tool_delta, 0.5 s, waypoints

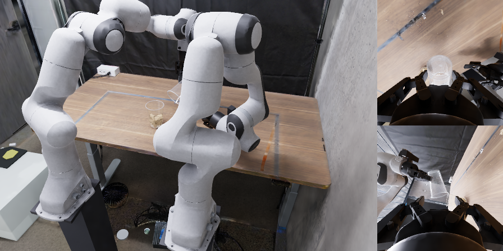R 46 684 1083, -65 -6 76, 8 99 15, 85. L -15 628 1220, -5 97 -23, 67 -14 -73, 67. Camera 863, 0 59 81, 100 0 0

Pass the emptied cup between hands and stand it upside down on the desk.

R581527455501493501500 L522496500496529524499
